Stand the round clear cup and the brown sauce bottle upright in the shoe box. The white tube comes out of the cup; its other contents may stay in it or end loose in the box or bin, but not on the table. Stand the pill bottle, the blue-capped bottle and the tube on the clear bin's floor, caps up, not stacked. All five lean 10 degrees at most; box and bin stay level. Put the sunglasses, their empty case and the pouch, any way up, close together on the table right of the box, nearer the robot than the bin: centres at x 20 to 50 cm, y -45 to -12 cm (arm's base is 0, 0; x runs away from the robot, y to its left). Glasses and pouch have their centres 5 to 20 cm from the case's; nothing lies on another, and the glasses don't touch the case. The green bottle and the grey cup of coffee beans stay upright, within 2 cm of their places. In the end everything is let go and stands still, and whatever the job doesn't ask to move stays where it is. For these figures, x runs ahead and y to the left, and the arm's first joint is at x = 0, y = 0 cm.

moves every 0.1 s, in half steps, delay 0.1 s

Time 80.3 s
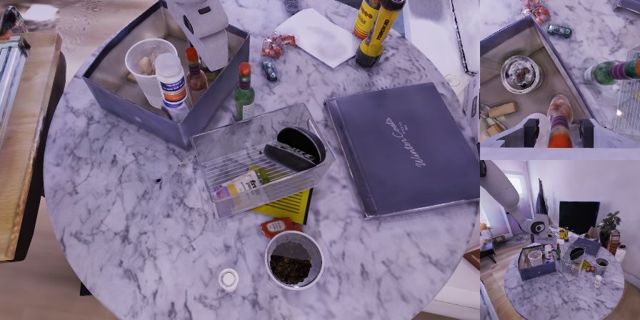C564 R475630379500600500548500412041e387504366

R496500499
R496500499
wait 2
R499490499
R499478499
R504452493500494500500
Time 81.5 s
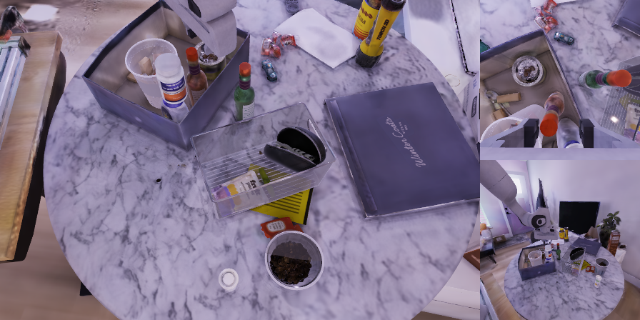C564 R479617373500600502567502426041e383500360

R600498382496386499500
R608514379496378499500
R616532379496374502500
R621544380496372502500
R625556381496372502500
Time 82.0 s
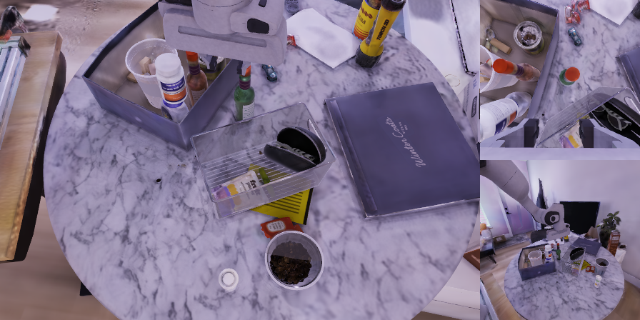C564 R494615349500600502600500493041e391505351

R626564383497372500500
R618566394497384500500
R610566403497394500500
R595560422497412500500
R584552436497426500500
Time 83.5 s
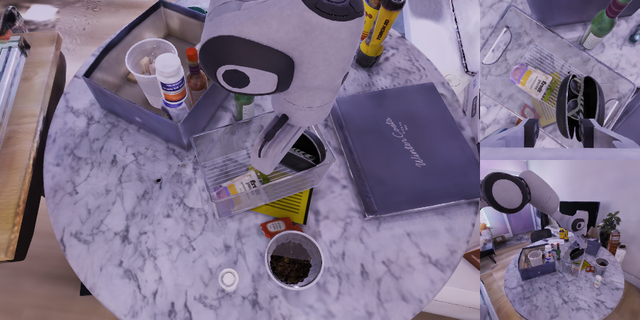C564 R519627322500600501561499579041e410528336

R506506500
hold
R500496500
R499494501
R497496500
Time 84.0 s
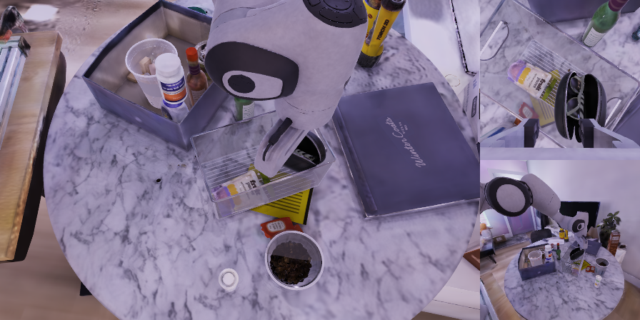C564 R520628321500600501561500579041e411530336

R496498502
R496498502
R496498502
R496498502
R496498502
R496498502
R496508499
R496516499499498501500
R497536497499496501500
R498554496497494500500
R500570497
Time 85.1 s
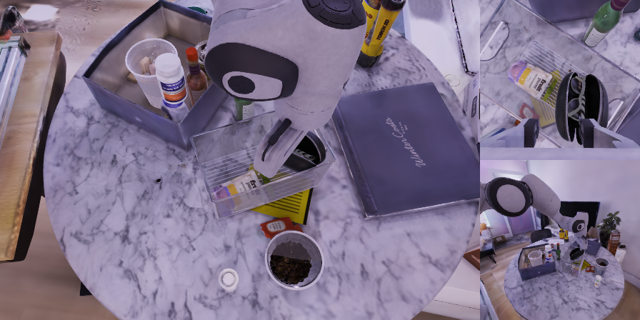C564 R519631321498600500560501580041e412531336

R506578497
R510580498
R511578497500498494500
R514562497500498494500
R517548497500498494500
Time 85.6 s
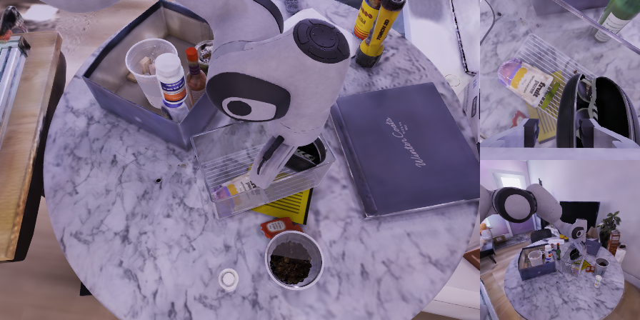C564 R517643322497600500560502580041e414536335

R518530495500498494500
R521516495500498494500
R517510491500498494495
R512508487500498494495
R508510483500492494495
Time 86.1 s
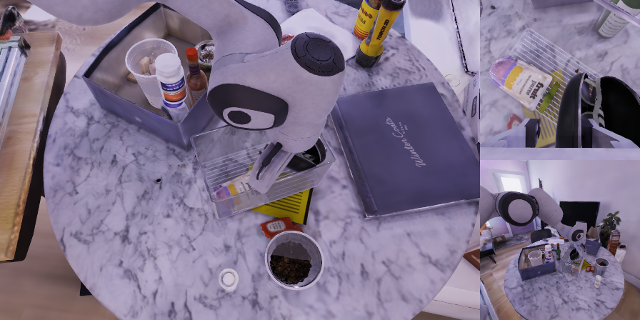C564 R517646321497600500560502580033e415538335

R505510483500486494495
R505510486500476494495
R505510491501468493495
R504510493501466493495
R504510493501466496495
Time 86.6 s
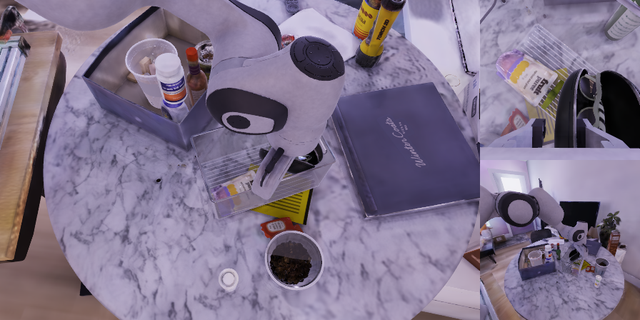C564 R517646320498600500550501587018e414538333

R504510493501476496495
R503510494501484496495
R504510496501490496495
R504510498501494496495
R504510498500494497495
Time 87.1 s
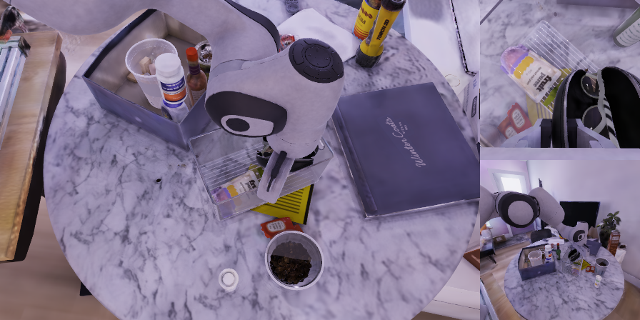C564 R517646319498600500543501590013e414538332

R504510498498494496495
R504510498501496496508
R503510500
R503508500
R500508500
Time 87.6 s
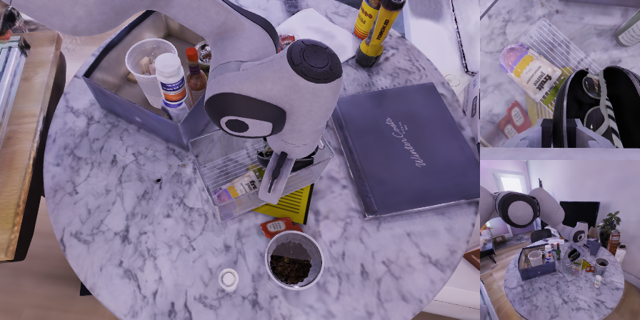C564 R518646319499600500541501591012e414538332

R500508500
R500508500
R500508500
R499508501
R499508501
R499508501
R499508501
R499508501
R499508501
R499508501
R499508501
R496498499
R491488497
R481458494
R470428491
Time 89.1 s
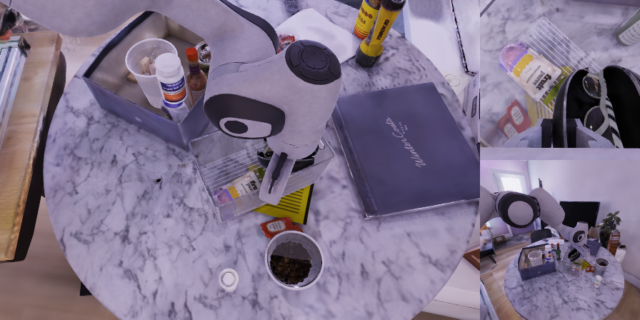C564 R518646318500600500540500591012e413536331

R460386487
R450346486
R453318492
R455306499
R442322500499504510500
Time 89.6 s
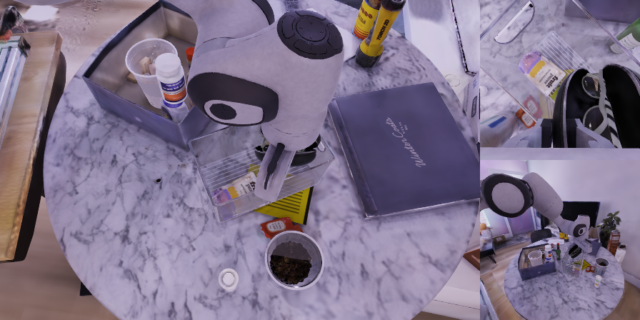C564 R515626315503600500540499592012e407525331

R426344500499506516500
R391380488499512524500
R362406478498518531500
R339432467498524537500
R328446462497526538500
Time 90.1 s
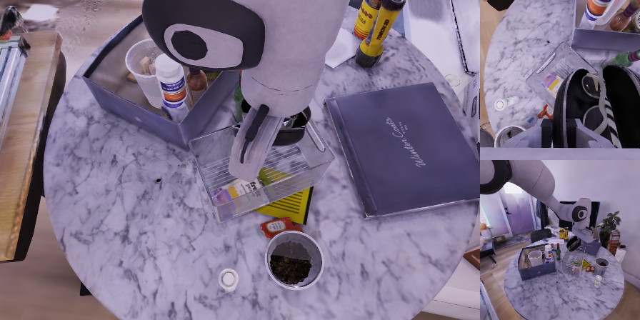C564 R501607311490600499544505590012e396511332

R322464459497528538500
R320474460497528538500
R323492463498528537500
R326506466498528537500
R335524468500528535500
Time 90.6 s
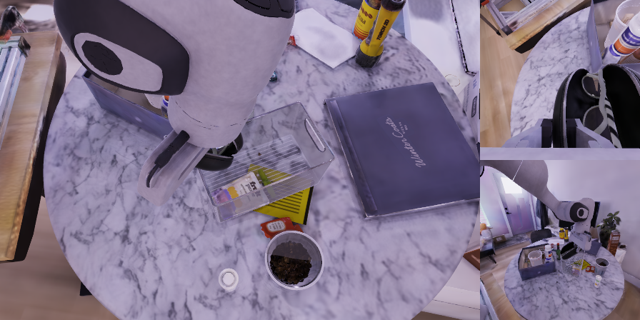C564 R472608302468595502553516583012e387504331

R342536470500526535500
R349548471498524534500
R358556471498524534500
R366562470498522531500
R375572470498522531500
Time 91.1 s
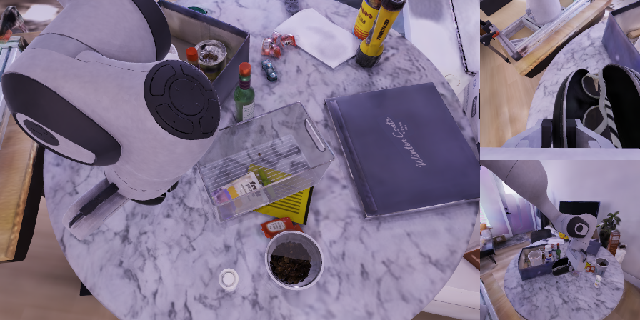C564 R446622295451587510559525577012e385504328

R382580468500520530500
R387586465498520528500
R397590466498518526500
R406594466498518526500
R431586474496514519500
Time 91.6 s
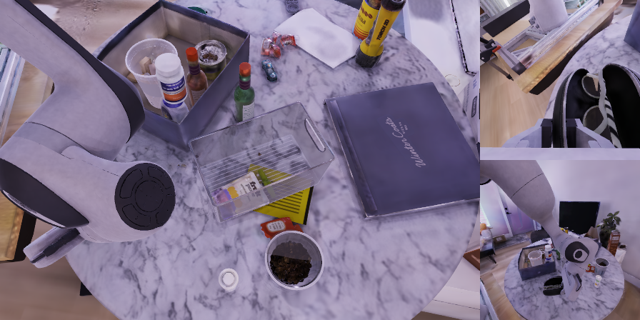C564 R425641290439577518561532572012e389509321

R456578480495510514500
R480558486493506510500
R494540489493504507500
R504524487492504506500
R508514486493504504500
